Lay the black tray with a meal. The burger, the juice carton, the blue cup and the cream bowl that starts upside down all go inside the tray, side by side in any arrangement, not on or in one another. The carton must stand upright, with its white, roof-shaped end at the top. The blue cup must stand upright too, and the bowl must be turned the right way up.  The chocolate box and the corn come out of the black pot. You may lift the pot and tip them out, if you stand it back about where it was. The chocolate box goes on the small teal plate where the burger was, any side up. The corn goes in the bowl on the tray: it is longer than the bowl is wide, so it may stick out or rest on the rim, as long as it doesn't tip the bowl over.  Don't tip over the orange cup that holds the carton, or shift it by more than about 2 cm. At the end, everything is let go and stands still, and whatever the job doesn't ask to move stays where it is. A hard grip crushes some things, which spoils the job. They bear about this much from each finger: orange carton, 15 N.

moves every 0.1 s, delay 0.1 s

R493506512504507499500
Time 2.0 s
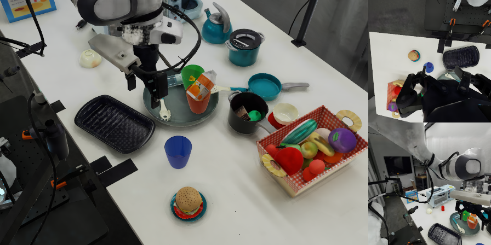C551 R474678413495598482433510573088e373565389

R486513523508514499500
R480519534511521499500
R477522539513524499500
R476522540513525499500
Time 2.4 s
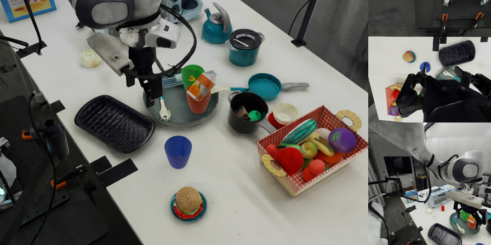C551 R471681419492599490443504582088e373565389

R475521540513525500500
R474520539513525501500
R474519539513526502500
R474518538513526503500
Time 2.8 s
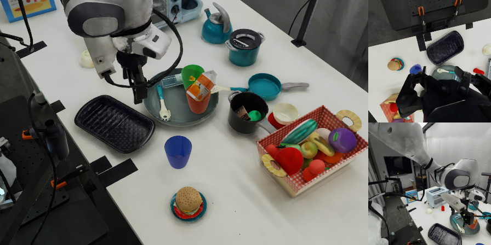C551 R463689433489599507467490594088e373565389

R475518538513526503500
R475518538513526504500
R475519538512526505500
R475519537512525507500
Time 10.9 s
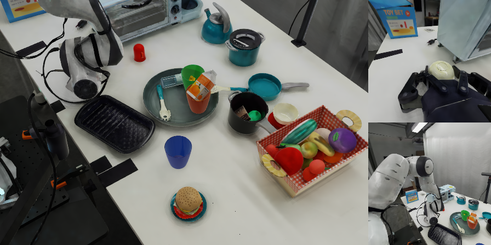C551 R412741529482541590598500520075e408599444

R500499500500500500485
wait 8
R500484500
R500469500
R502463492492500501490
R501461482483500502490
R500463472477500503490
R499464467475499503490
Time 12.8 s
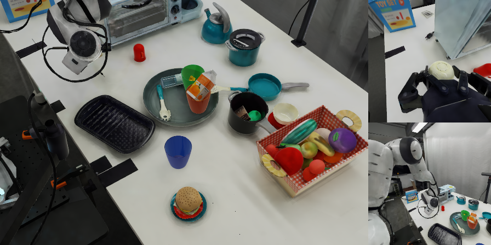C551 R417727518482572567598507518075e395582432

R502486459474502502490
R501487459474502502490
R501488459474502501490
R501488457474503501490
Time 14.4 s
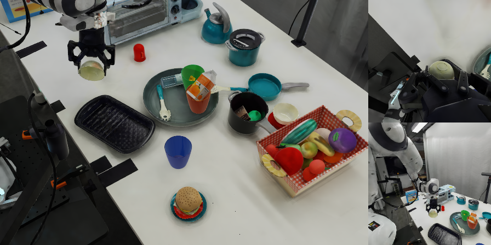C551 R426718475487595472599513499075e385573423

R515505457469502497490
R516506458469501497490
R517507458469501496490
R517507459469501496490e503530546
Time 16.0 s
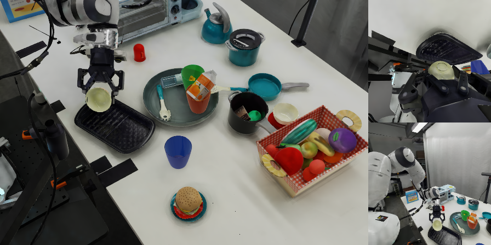C551 R434726452494563422600499491075e383592450

R502504492495500502490
R502501493495500503490
R502499493496500503490
R502498493497500503490
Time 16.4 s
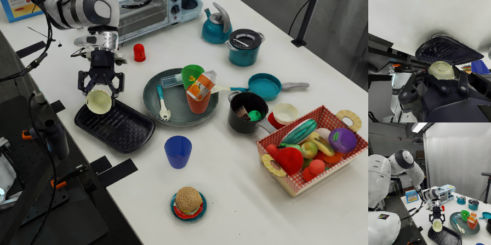C551 R434728452495561421600498492075e381595452

R502497492497500503490
R501498493497500503490
R501499495498500502490
hold
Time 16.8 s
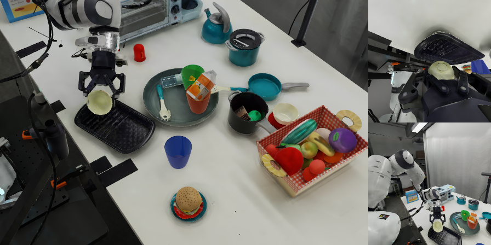C551 R434727450494559420600500492075e381595453

hold
hold
hold
hold
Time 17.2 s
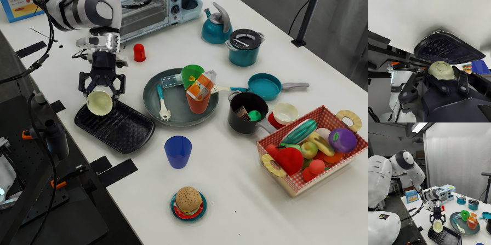C551 R434727450493559419600500492075e381596453

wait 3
R497509500
R496516499
R497521499
R499519499e490516514
R501519500e488518515
R504517501
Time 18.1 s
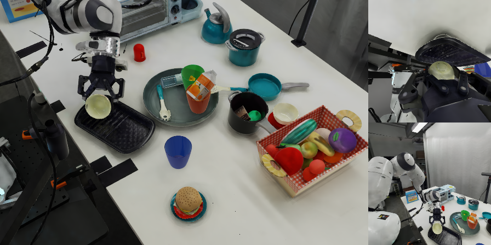C551 R432731449491558419599502490075e381599455

R505515502
R505511502
R505511501e485514512
R505511501e483515512
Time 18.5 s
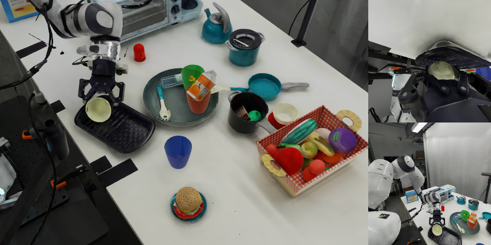C551 R432734449491558419600502490075e379602458

R506512501
R506512501500498498490
R506509501500498498490
R507506501e491509506
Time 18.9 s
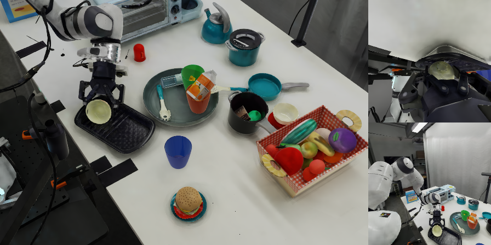C551 R432737449491558419599502490075e377605460

R506504501501498498490e491506505
R506502501501498498490
R505502501501498497490
R505502501501498497490
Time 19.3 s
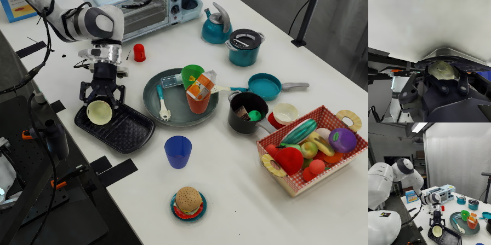C551 R433738450491558419599502490075e376606461

R504502500
R502501499
R500501498
R499500497
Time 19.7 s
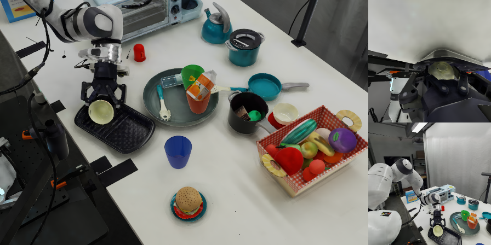C551 R434738450494559419600500492075e374607461

R499500497
R499499498
hold
hold
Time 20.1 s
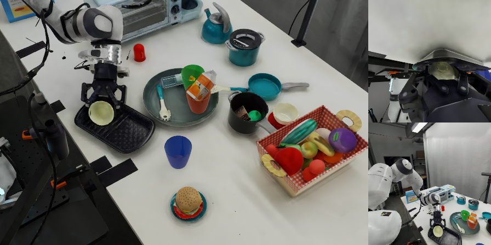C551 R434738449494559419600500492075e374607461

R498499501
R498499501
R498499501
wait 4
R499499500500500501514
R499499500500500501513
R499499500500500500513
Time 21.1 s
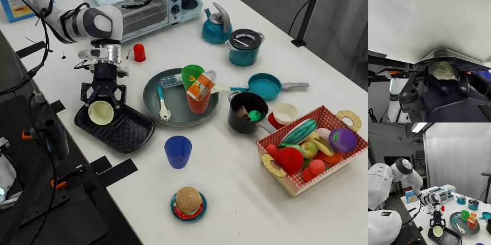C551 R434738450494559420600500492084e374606461

hold
hold
hold
hold
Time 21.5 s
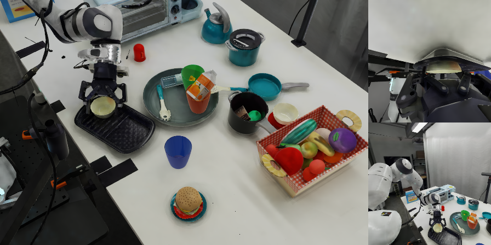C551 R433738450493559420600500492088e374605461

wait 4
R502489507503500500500
R502477514507500499500
R503466520510500499500
R503458522511500499500
R503455521512500499500e489461472
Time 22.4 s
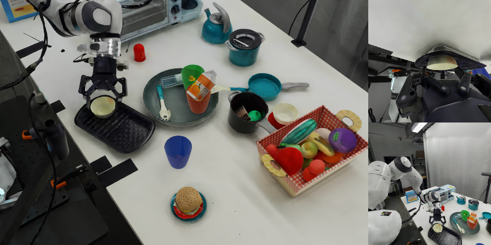C551 R434732455493565424600500492088e373600457

R502455519511500499500e488463472
R500467511507499500500
R498481505504499501500
R498492499
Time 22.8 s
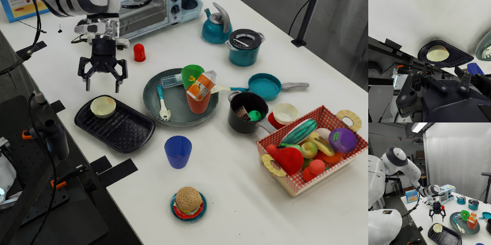C551 R434721461494572431600500491088e372592451

R500497497
R502498497
R502498499
R503498500
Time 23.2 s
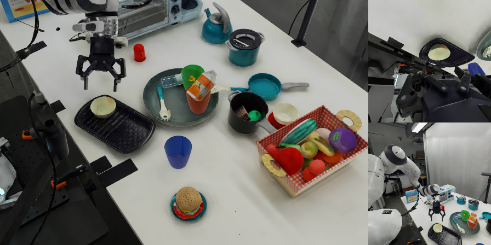C551 R434721460493572431600501491088e371590450

R502499500
hold
hold
hold
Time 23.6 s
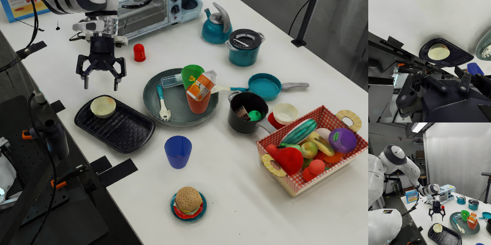C551 R434721460494572431600501492088e371590450

hold
R515483501504505495474
R529465503508509490474
R543453505513513487478
R550447508516516485488
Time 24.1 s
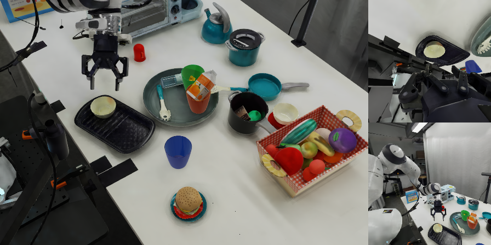C551 R439716460495574433599496489069e371589448

R548453510517516487500e509474470
R544462510516515488500e507482477
R540471511515514489500
R525484512511510492500
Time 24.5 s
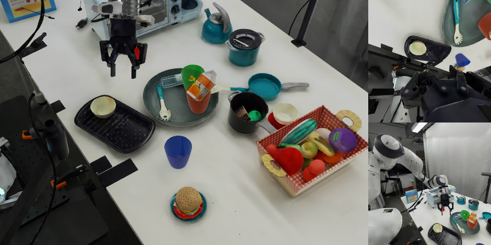C551 R457701460496584446595487472062e373583441

R526488514510510492500
R531489515511512492500e504504504
R540487515512514491500e507506507
R535489511510511493500
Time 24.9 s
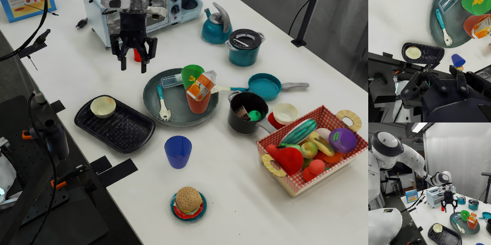C551 R463698462496588452592485464062e374582440

R540492510509510493500
R544495511509510493500e513514514
R551495512511512492500e516517516
R541496510508509494500
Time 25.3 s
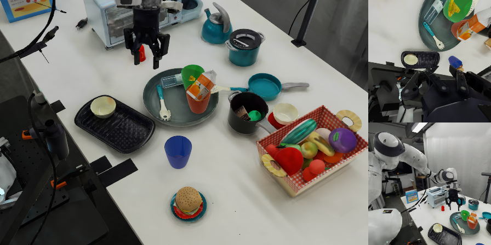C551 R474694463496593463585484450062e377584442

R544498509508508494500
R546500511508509494500
R552500512510511493500
R542502511508508495500e520519514
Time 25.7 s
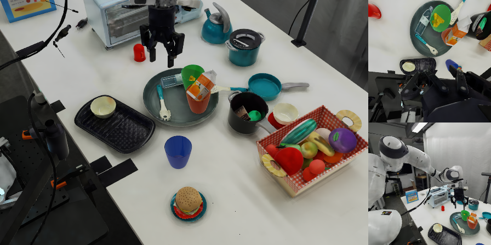C551 R486693464498595470579484441062e382587445

R543504511509509495500e523521513
R546507512509510495500
R549507512509511495500
R543507510508509496500
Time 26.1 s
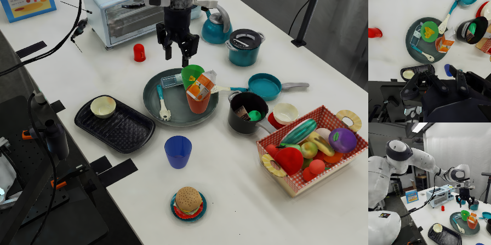C551 R497693466499598479573486433062e388592448

R539509509507508497500
R533509511507507497500
R530509512507507497500e520519507
R527508512506506497500e518518507
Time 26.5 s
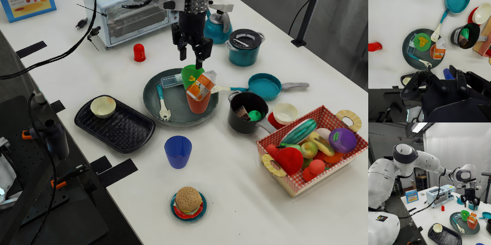C551 R505695466499599485567489427062e394596449

R524508510505505498500
R521507508504504498500
R519507507504504499500
R517506507504504499500
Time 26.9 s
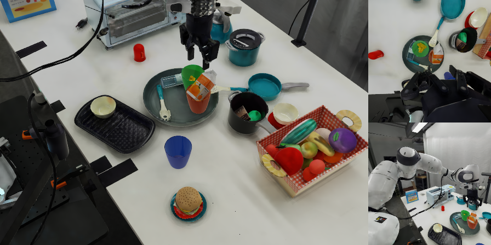C551 R510696467501599488564490424062e396599450

R516506507504504499500e513513503
R516506507504504500500e512513504
R513505507503503500500
R510504505
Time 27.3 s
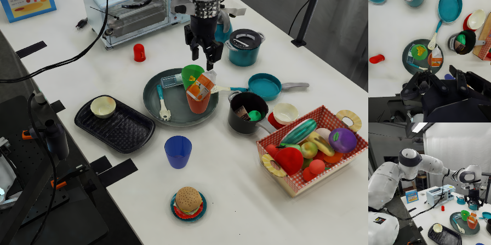C551 R513697468501600490562492422062e398601451

R507503505
R505503504
R505502504
R505502504
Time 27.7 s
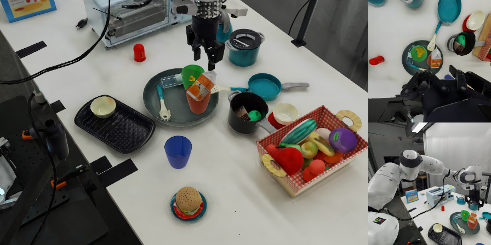C551 R514698468502600490562491422062e399602452

R504502503
R503502502
R502502502
R500502502
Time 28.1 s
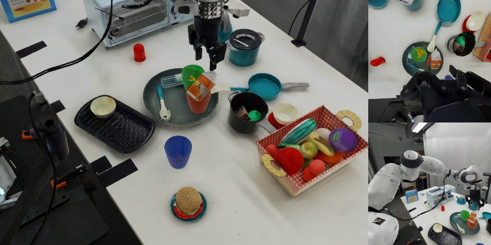C551 R515698469501600491561492421062e400603452

R499501502
hold
hold
hold
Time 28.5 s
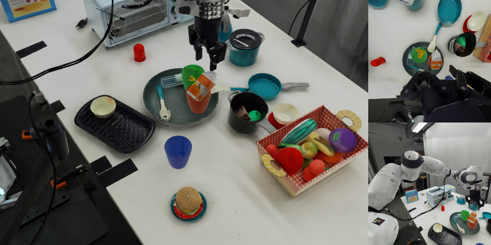C551 R515698469501600491561493421062e401604452

hold
R500514500501499500500
R501527500502499501500
R502536499503498501500
R504532496
R505528495
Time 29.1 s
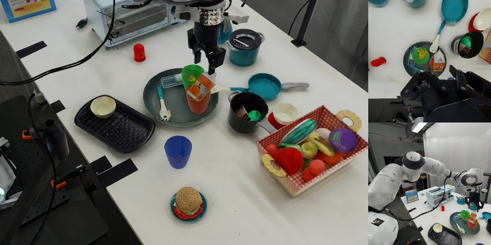C551 R514706470498600494562497422062e402605452

R504524496
R503516498
R502515498
R502514497
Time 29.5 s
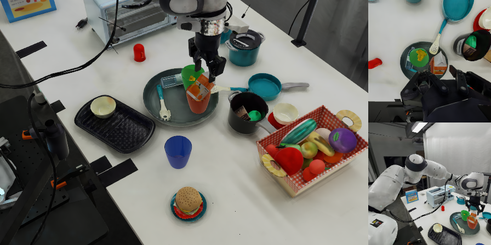C551 R515711470498600494562497422062e404608453

R503514497
R503512496
R503512495
R503511496
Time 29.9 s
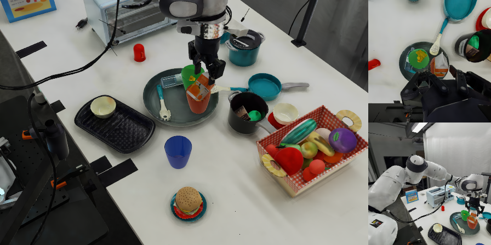C551 R515714470498600494562497422062e404609453

R502512496
R502513496
R502511496
R502509496
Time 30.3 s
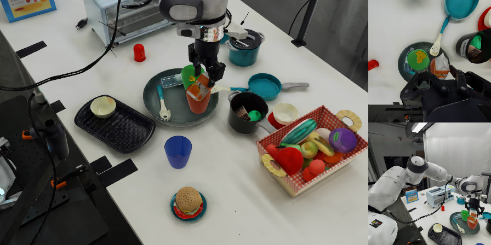C551 R515717470498600494562497422062e405610454

R502506496
R502504496
R503503496
R503502496
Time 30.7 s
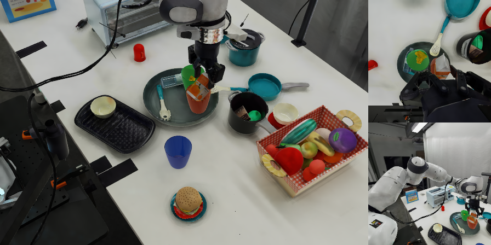C551 R515718470498600494562497422062e405611454

R501502496
R500502497
R499501498
hold
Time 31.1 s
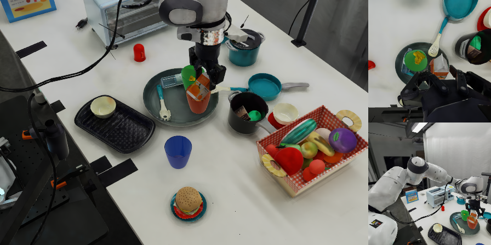C551 R516718469500600494563496422062e405611454

hold
R498499501
R498499501
hold
hold
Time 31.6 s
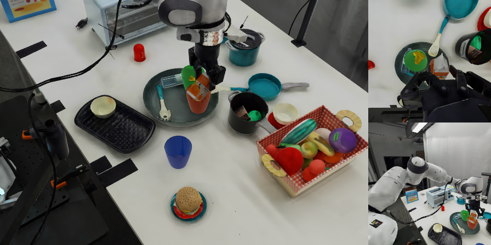C551 R515719469500600494563496422062e405611454

hold
hold
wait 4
R499499501500500500477
R499499501500500501477
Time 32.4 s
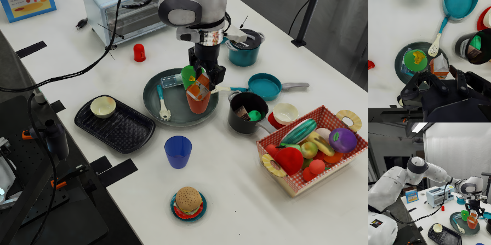C551 R515719469500600494563495422058e405611454

R499499501500500501481
R500499500500500501491
hold
hold
